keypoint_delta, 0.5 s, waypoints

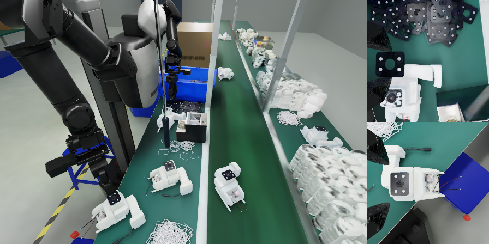R -288 634 386, 2 100 -5, -58 5 82, 64. L -72 662 1106, 1 98 -19, -31 -18 -93, 44. Camera 819, 0 62 78, 100 0 0

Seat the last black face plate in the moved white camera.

R501496501503501497497501504 L484502490502502506498500495
